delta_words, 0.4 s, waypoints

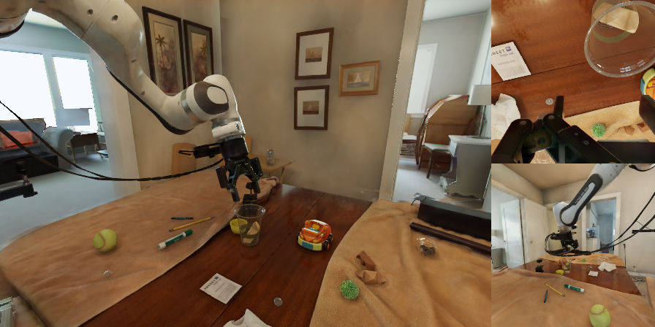R 3 270 629, 27 92 -29, 74 -1 67, 76. Camera 445, 0 27 96, 100 1 0

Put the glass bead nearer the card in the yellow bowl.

R right 54 down 20 near 167 tipaway 10 tipleft 10 open 1
